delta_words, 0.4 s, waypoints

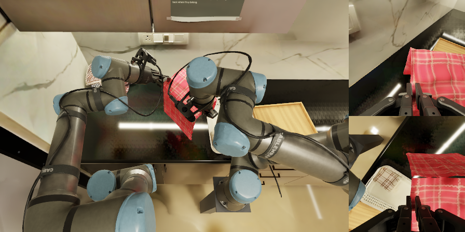R 118 644 398, 15 96 22, -65 -8 76, 9. L -29 644 564, 69 61 38, 57 -15 -81, 9. Camera 996, 1 86 50, 100 -1 0

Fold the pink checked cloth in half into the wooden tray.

R right 22 up 8 away 2 tipaway 1 ccw 2 tipright 1 close 9 L right 14 up 6 near 3 ccw 2 tipright 1 close 9
